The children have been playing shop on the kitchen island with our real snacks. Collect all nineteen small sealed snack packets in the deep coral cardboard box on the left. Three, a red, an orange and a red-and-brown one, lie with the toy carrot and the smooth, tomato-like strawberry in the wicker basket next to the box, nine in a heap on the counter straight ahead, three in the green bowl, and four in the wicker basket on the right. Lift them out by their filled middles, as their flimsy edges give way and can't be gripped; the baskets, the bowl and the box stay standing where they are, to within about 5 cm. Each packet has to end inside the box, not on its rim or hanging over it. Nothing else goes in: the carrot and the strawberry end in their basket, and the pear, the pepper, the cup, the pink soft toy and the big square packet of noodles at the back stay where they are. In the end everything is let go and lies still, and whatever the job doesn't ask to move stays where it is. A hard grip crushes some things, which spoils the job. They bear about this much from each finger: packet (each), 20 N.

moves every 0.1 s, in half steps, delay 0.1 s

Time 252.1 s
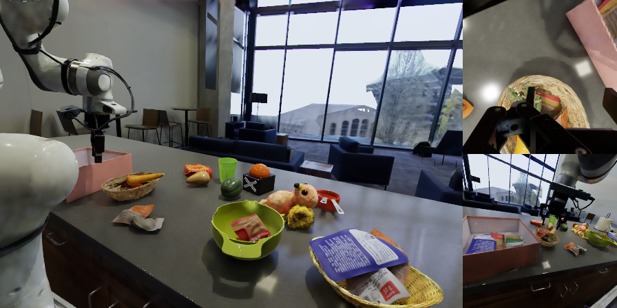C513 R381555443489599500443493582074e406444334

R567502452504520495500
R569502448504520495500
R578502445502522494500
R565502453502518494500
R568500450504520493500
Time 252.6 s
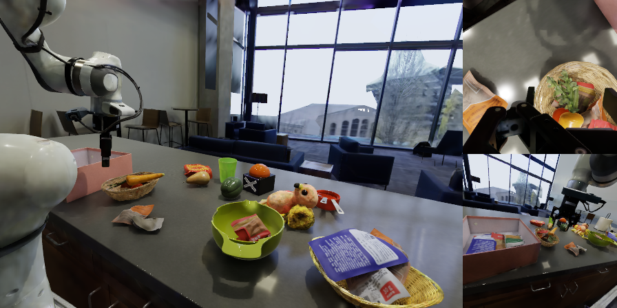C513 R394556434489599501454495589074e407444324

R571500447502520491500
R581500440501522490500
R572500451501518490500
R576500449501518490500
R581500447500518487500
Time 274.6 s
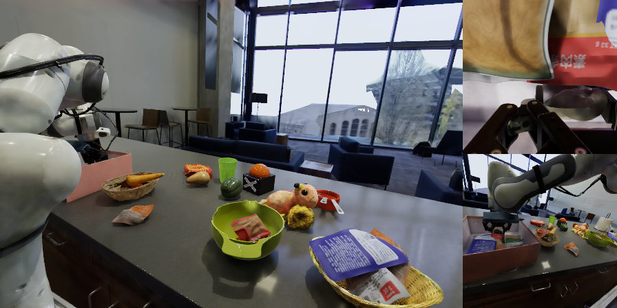C513 R341588508504598520405498532068e391486395

R500480494499500502505
R501454490
R503430487
R505392481497500500508
R509366474494500500508
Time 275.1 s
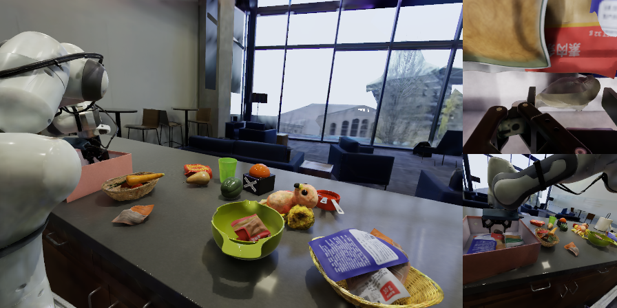C513 R342581510504597522406497533074e392483393

R523352451492498501506
R535352433487496503500
R549390413487494503500
R562430398486492501500
R569462386486492501500
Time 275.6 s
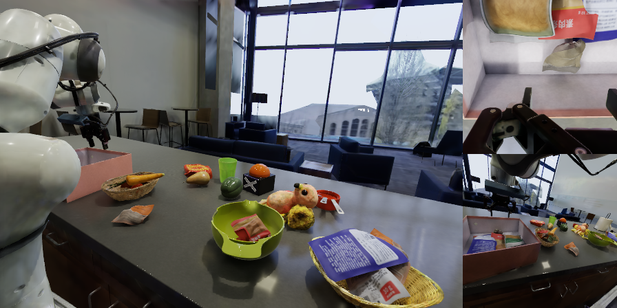C513 R347557506504597522406497533080e395472385

R554486399486494501500
R552496397487494503500
R553500396490494502500
R558502390492492504500
R548500405493494505500
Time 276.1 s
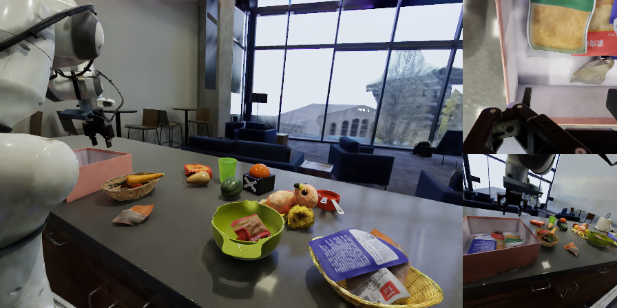C513 R358555494505598516405500533080e400462376

R553498403493494505500
R554498399493494505500
R560500394493492505500
R547500409496494505500
R550498406496494505500
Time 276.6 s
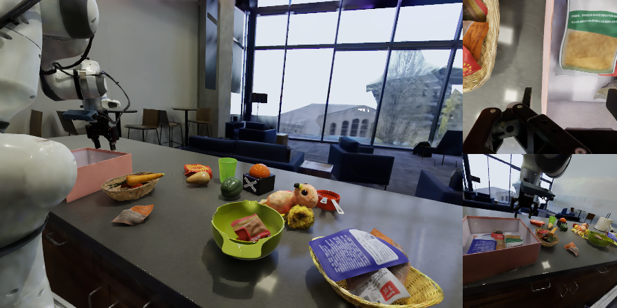C513 R368555482505599513405500531080e403454366

R551498402496494505500
R558500397496494505500
R548498412496494505500
R552498410497494503500
R554498407497494503500
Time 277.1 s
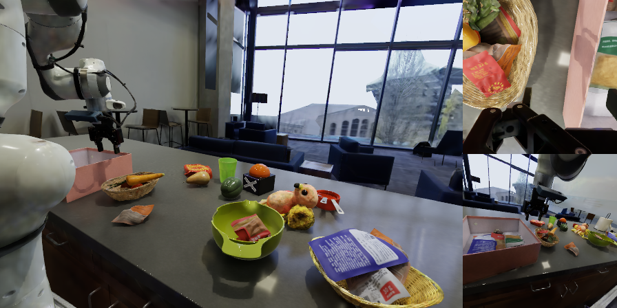C513 R377555470504599511405500530080e405449355

R561500402496494505500
R549500416497496503500
R554498414499496504500
R553498412499496504500
R560500404498494506500
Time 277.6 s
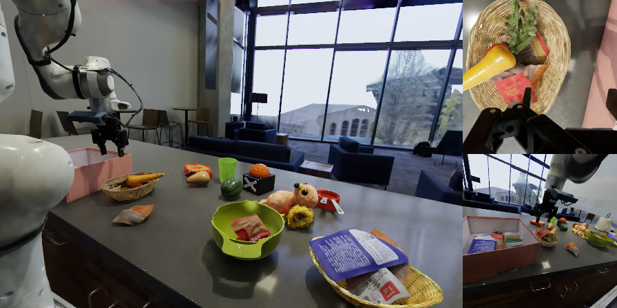C513 R387556459504600508404501529080e405446344

R550498419499496504500
R551498417499496504500
R552498413499496504500
R558500405499494504500
R547500419499496504500
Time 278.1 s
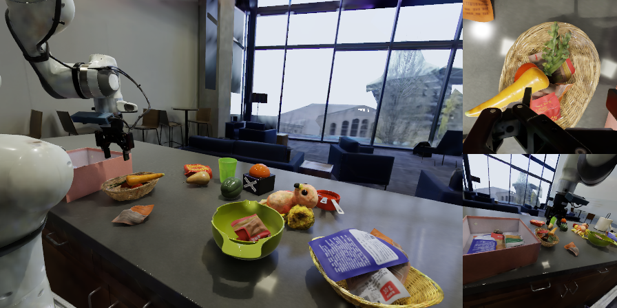C513 R397556447503600506404501528080e405444334

R549500416499496504500
R549500413498496506500
R556500406496494505500
R545500418496496505500
R545504415496496505500
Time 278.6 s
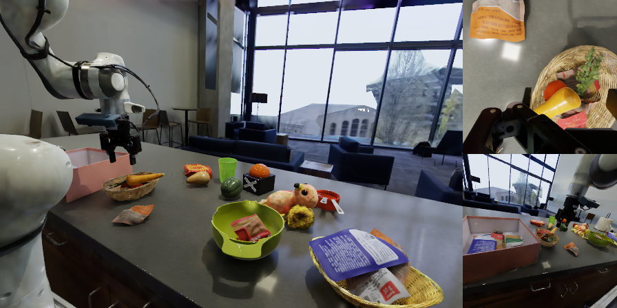C513 R408557436503600505404502527080e405444324

R546508411496496505500
R553514403495494506500
R540512418498496506500
R536526423498496506500
R533542426498496506500
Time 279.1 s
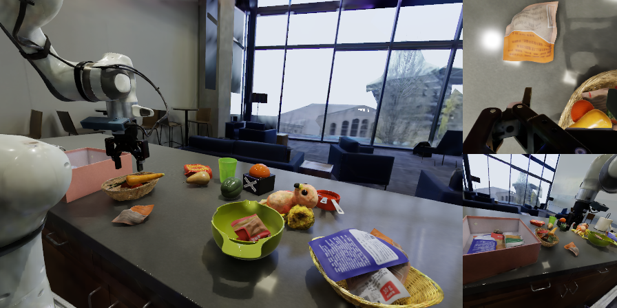C513 R417559425503600502403502526080e405444316

R534554429498494506500
R530550442499494504500
R522550456499496504500
R515546466
R511544475
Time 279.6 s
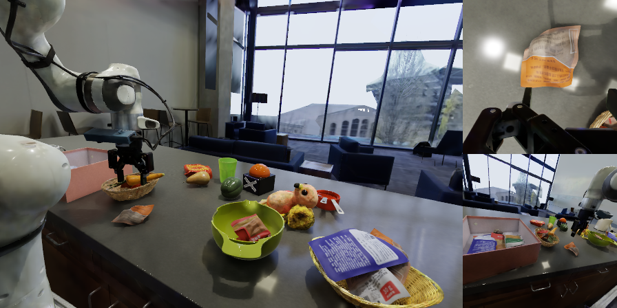C513 R422567417501600500403501525080e405444314

R508542478
R508538481
R509532484
R507528485
R509526486
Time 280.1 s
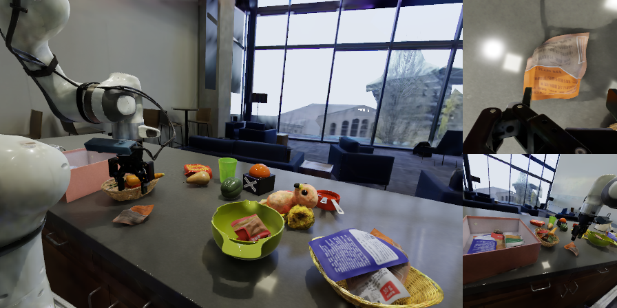C513 R423573415501600500403501525080e406444316

R507526485
R509526484
R507520485
R507514488
R506510490
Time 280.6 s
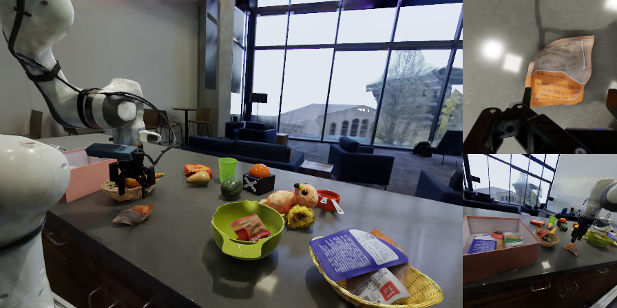C513 R424576414501600500403501525080e406444318

R505508491
R503506490
R503506490
R503506490
R501502493
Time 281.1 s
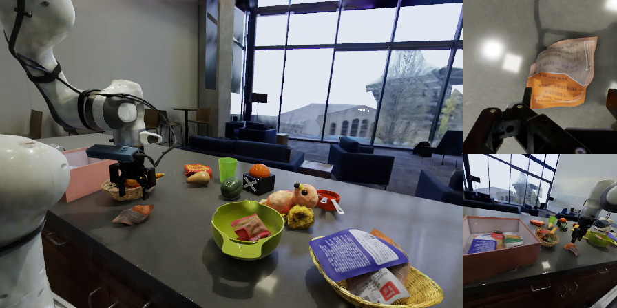C513 R424577413501600500403501524080e406444318

R498500496
R497496497
R497496500
R497496500
R498496499
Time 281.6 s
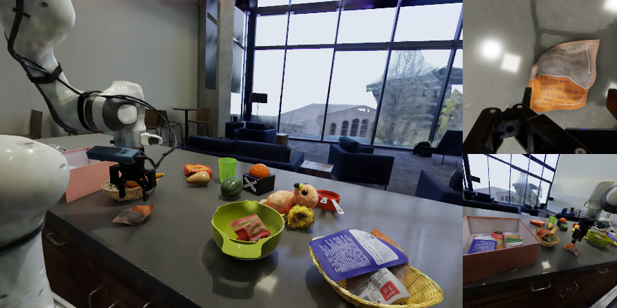C513 R424577413500600500403500524080e406444318

hold
hold
hold
hold
hold
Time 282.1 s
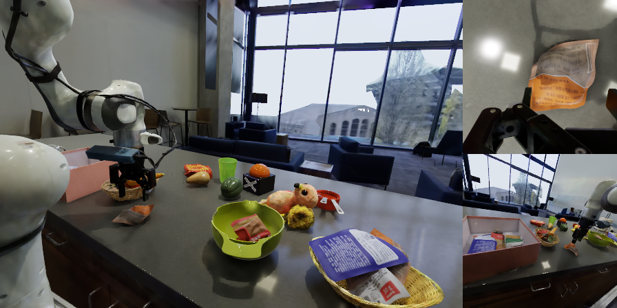C513 R424577413500600501403500524080e406444317

hold
R500506500
R500512500
R500518500
R502522501
R502526504500502500500
R502528507
R502530507500504500500
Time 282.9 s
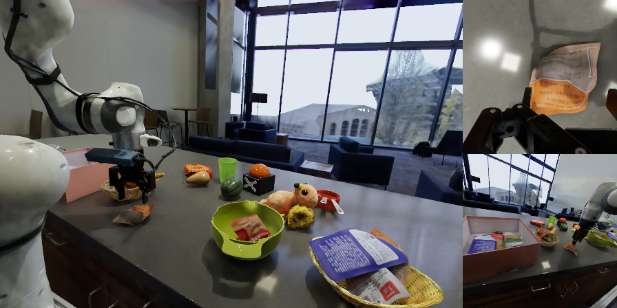C513 R424579412500600501403500524080e406444318

R502530507
R502530507
R503530505497506500500
R502530507497506500500
R502528507498506499500
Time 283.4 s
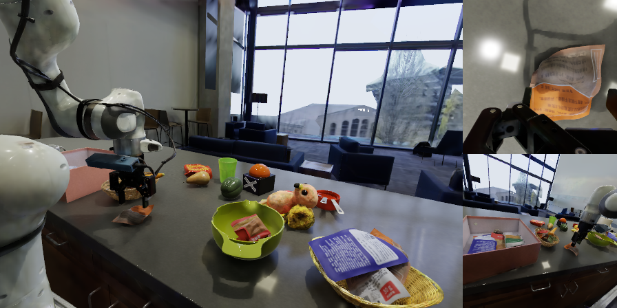C513 R425583412500600500403500525080e407444322

R501528508
R501528508
R500530506
R500530506
R500530506
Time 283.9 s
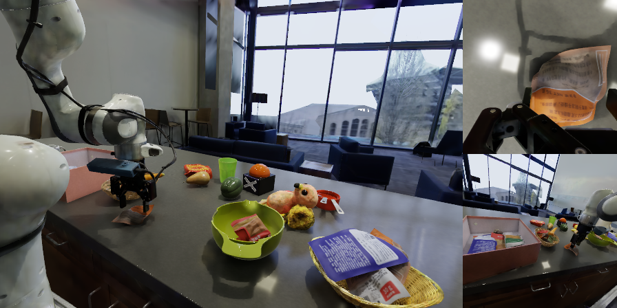C513 R425586412500600500403500525080e408444326

R500530506
R499530507
R499530507
R499530507
R500530506
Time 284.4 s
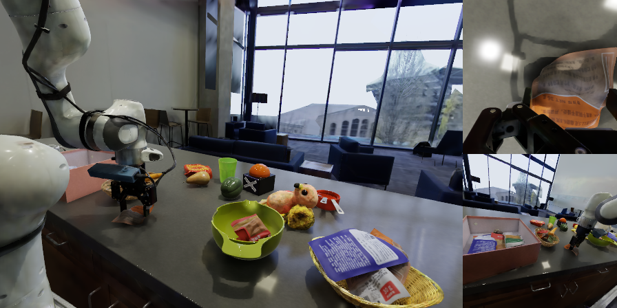C513 R425590412500600500403500525080e409444330

R499524504
R499518504
R498514506
R498510506
R498510506
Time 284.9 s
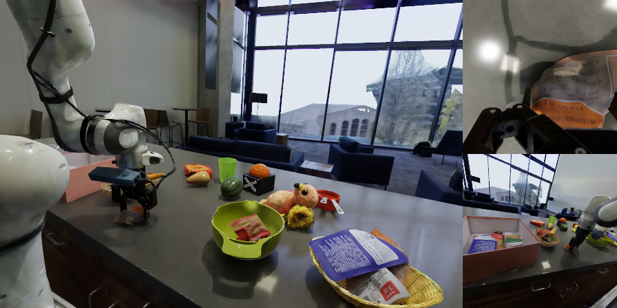C513 R425592412500600500403500526080e410444333

R499508504
R500506506
R502504504
R503500505
R503498505
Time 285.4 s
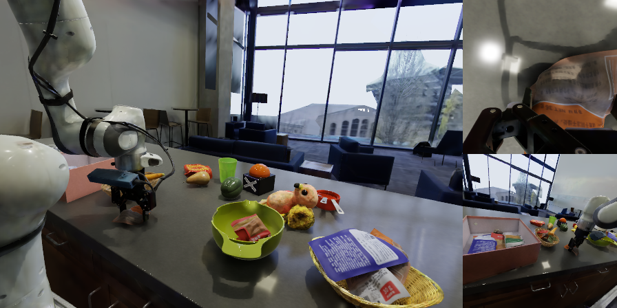C513 R424594412500600500404500527080e410444334

R503496505
R503498503
hold
hold
hold
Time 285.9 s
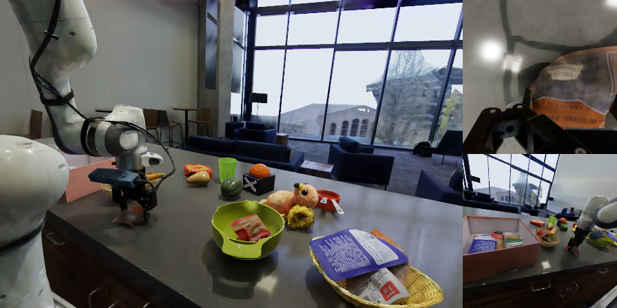C513 R425593413501600500404500527080e410444334

R498498499499502502489
R498498499499502502489
R498498499499502502491
hold
hold
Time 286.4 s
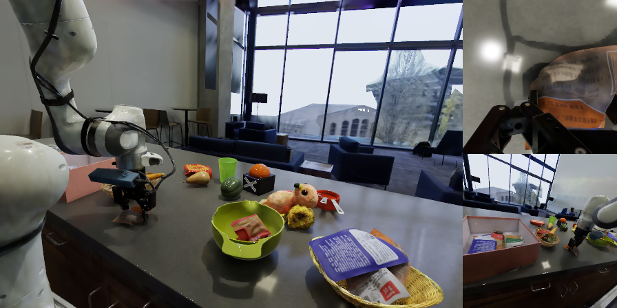C513 R425593413501600500404500527069e410444334

hold
hold
hold
R500500500502500501506
R500500500502500501506
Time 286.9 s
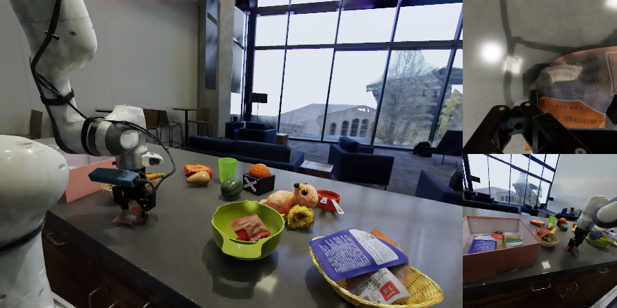C513 R425593413500600500404501527070e410444334

R500500500502500501505
hold
R497500500500498500493
R497500500500498500493
R497500500500498500494
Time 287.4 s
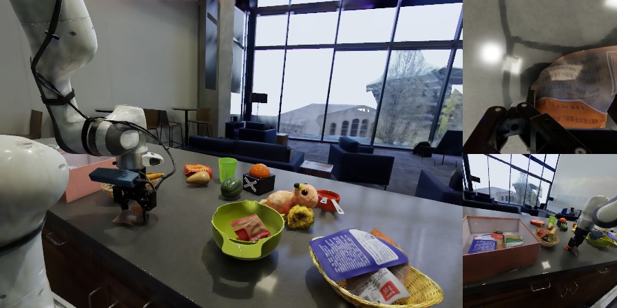C513 R425593413500600500404500528068e410444334

hold
hold
hold
R497500500500498500505
R498500499500498500505
hold
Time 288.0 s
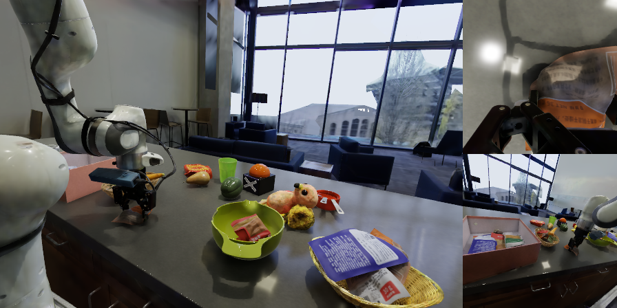C513 R425593413500600500404500527073e410444334

hold
R500500500500500500494
R500500500500500500494
R500500500500500500495
hold
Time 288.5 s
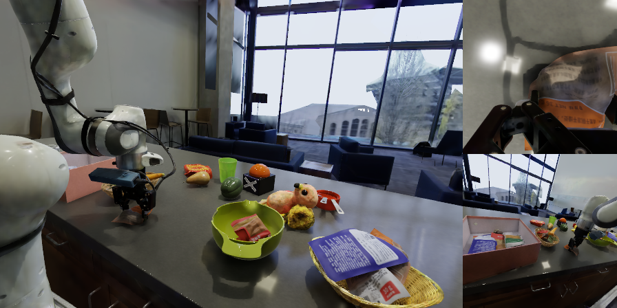C513 R425593413500600500404500527067e410444334

hold
hold
R500500500500500500505
R500500500500500500505
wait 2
R500500500500500500494
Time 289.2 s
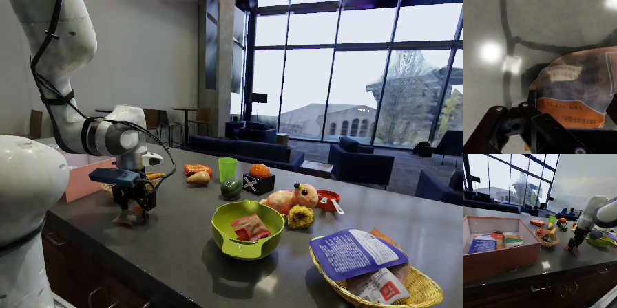C513 R425593413500600500404500527072e410444334

R500500500500500500494
R500500500500500500495
hold
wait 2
R500500500500500500505
R500500500500500500505
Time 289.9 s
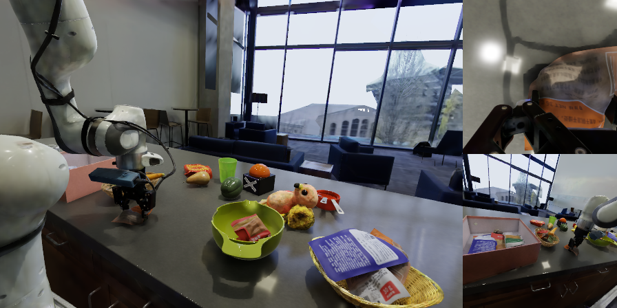C513 R425593413500600500404500527066e410444334

R500500500500500500505
hold
R500500500500500500494
R500500500500500500494
R500500500500500500495
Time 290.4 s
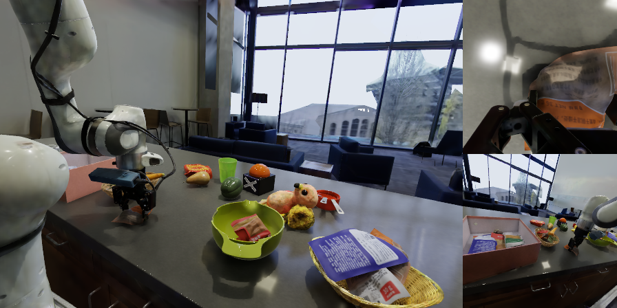C513 R425593413500600500404500527065e410444334

hold
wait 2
R500500500500500500506
R500500500500500500506
R500500500500500500505
hold
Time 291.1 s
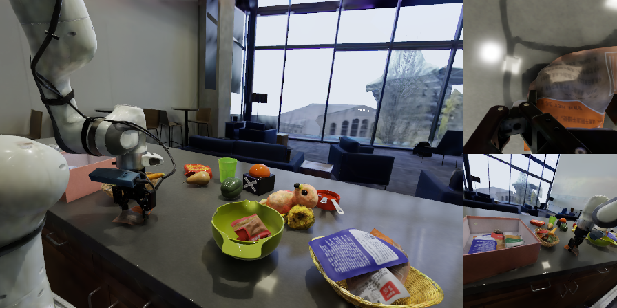C513 R425593413500600500404500527071e410444334

R500500500500500500493
R500500500500500500493
R500500500500500500494
hold
hold
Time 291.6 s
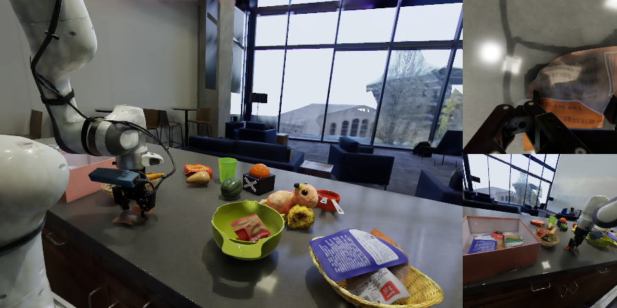C513 R425593413500600500404500527064e410444334

hold
R500500500500500500506
R500500500500500500506
R500500500500500500505
hold
R500500500500500500493
R500500500500500500493
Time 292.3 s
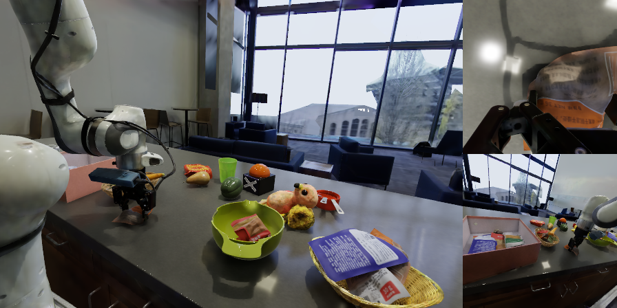C513 R425593413500600500404500527069e410444334

R500500500500502500495
hold
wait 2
R501500498500502500506
R501500498500502500506
R501500498500500500505
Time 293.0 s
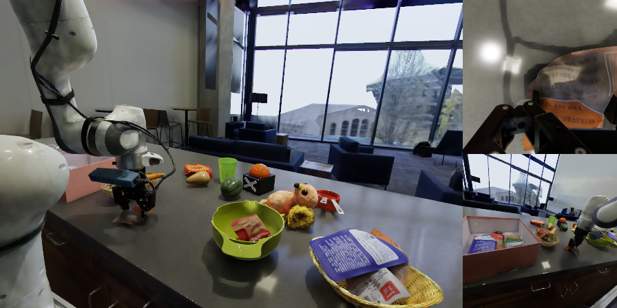C513 R425593413500600500404500527070e410444334

hold
R500500500500500500493
R500500500500500500493
R500500500500500500494
hold
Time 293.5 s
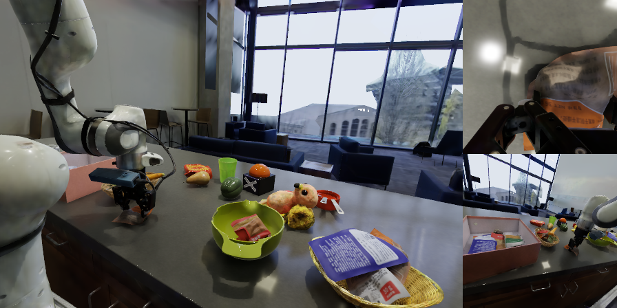C513 R425593413500600500404500527063e410444333

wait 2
R500480500
R500462500
R500430500
R502404501
R502384501
R500372500
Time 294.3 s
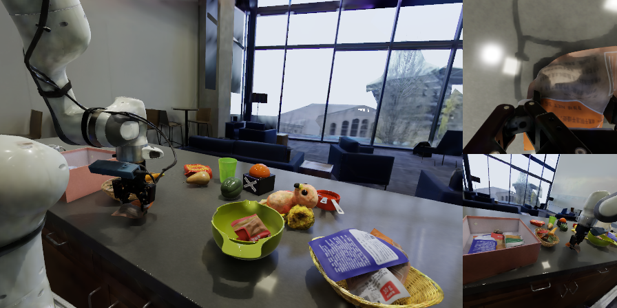C513 R425584413500600498404500527063e408444326

R498404499
R500438497
R498472496
R498492496
hold
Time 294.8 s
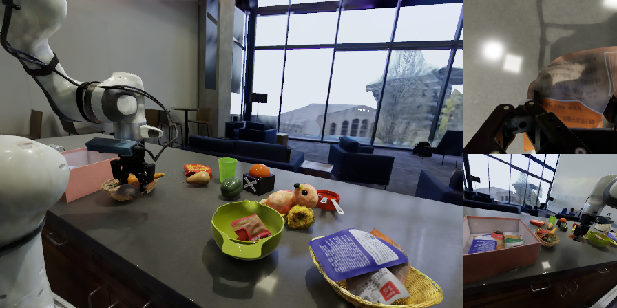C513 R425572413500600500404500528063e405444313

hold
hold
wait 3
R482482509
R463462519500500503500
R433432533500502506500
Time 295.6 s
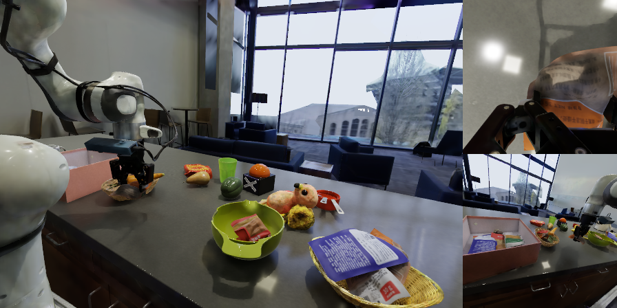C513 R423571413499600499404499527063e405445313

R413406547499502507500
R408408551499504504500
R411420550499504504500
R417436546497506503500
R441458536497506503500
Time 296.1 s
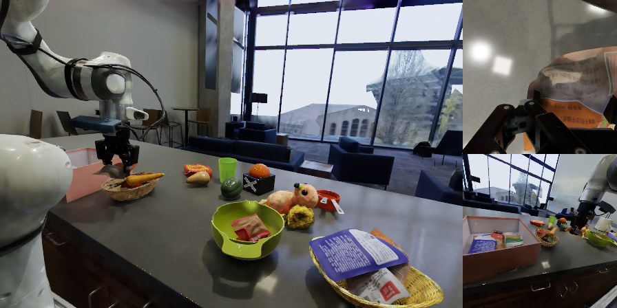C513 R407557420494600500404494526063e405445310

R438472540496506502500
R431482544496506502500
R419486550495506503500
R430490546496506502500
R428496549495506503500
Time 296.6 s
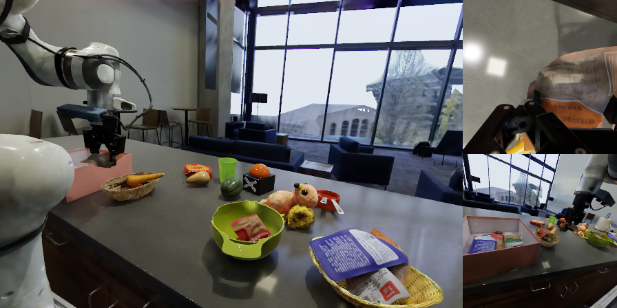C513 R394552426491600499404492527063e404445314

R426500550495506503500
R415502554495506503500
R429504547495506503500
R424504551495506503500
R421504554495506503500
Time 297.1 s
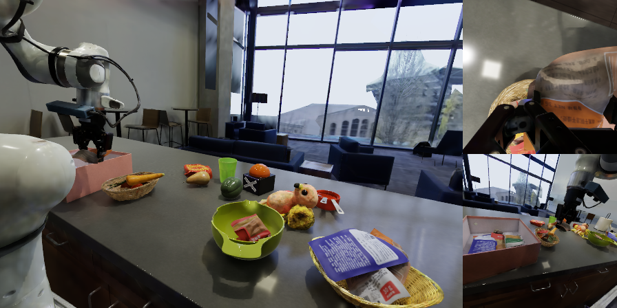C513 R381551432489599498404490528063e404444322

R413504557496506505500
R426506550497506503500
R422506552496506505500
R420506555496506505500
R410506560498506506500
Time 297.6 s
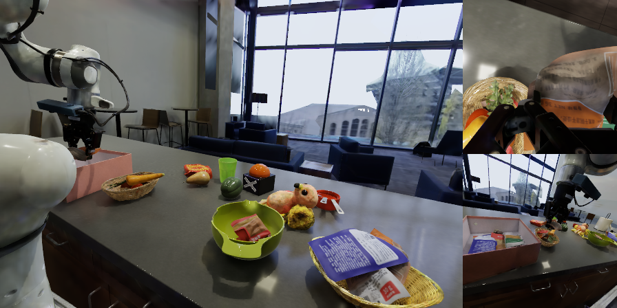C513 R368551438486599497405488528063e403444331

R422508555499506504500
R420508555498506506500
R417508558498506506500
R409508565498506506500
R423508558499506504500
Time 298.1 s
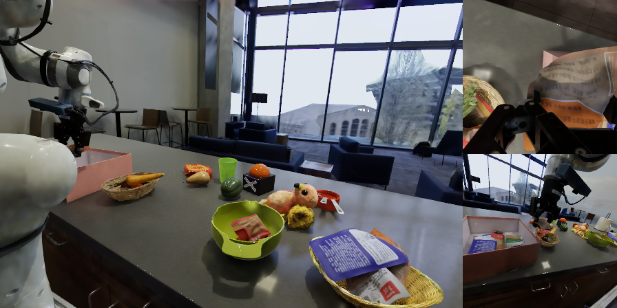C513 R354550444483598495405485529063e402445341

R420510558499506504500
R420510561499506504500
R412508565500506503500
R427510559
R425512562500506500500
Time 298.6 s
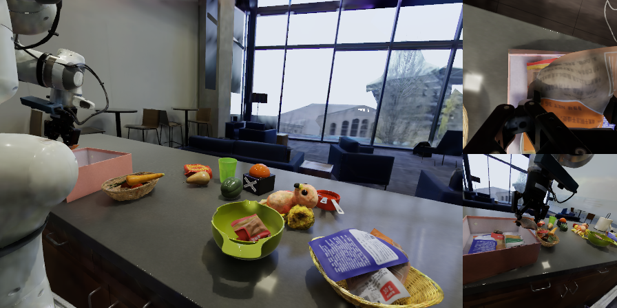C513 R339550451478597494406481530063e400448351

R423512564499506502500
R415510567
R429510560
R427522559499504502500
R427532559
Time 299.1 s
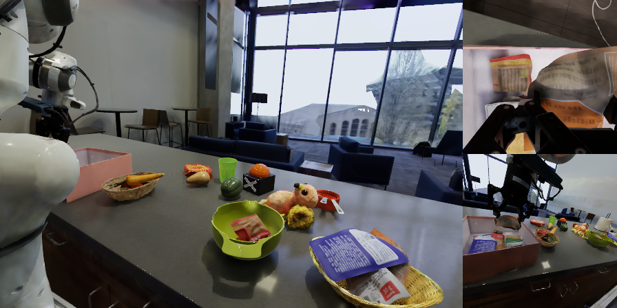C513 R325551458476597494407478530063e397453361

R422538562497506500500
R435536555497506500500
R446556549499506502500
R460574545499506502500
R467590543500506503500
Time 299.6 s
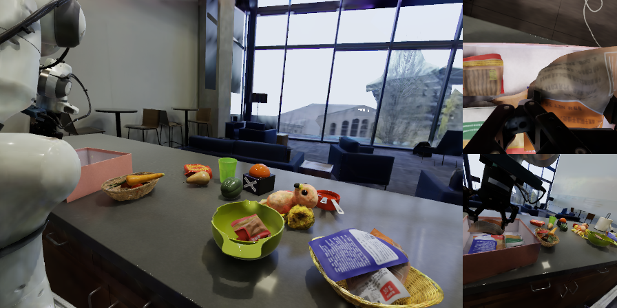C513 R314557463473596492408477531063e394459371

R472578539502506501500
R479584535
R484584531
R490586528504504498500
R492582528504504498500
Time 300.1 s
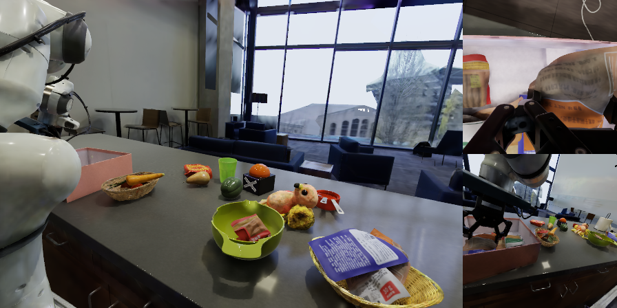C513 R310571465471595490409476532063e392465378

R497560526504504498500
R498552524505504497500
R499542523505502497500
R499540523505502497500
R499538523505502497500
